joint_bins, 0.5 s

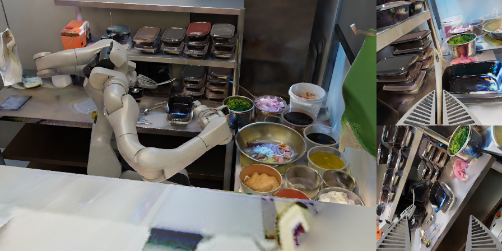R joints -42 -75 -22 -114 157 -71 -19, 350 -33 279, -3 90 -44, 32 -41 -85, 98. L joints 163 -18 -51 -147 -28 -12 -36, 174 449 177, 90 7 -44, -4 -97 -25, 9. Camera 105 -1482 1219, 11 82 -56, 99 -13 0

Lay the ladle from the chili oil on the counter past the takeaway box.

129 127 127 128 127 128 129 212 131 135 134 126 137 165 162 0
